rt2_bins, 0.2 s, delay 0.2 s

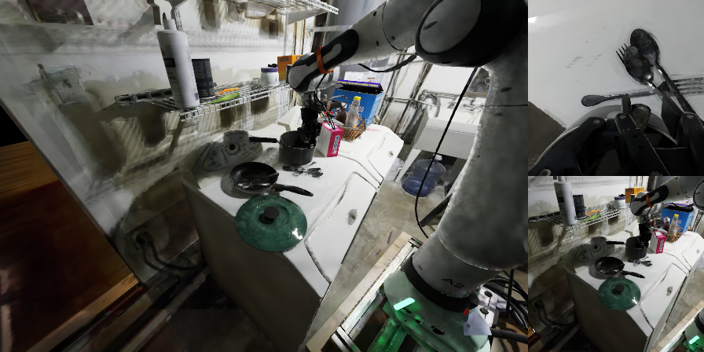R 545 -142 123, -29 0 -96, -1 100 0, 35. Camera 79 477 478, 65 -49 -58, -60 -80 2

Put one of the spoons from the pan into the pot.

0 130 136 146 129 124 142 153
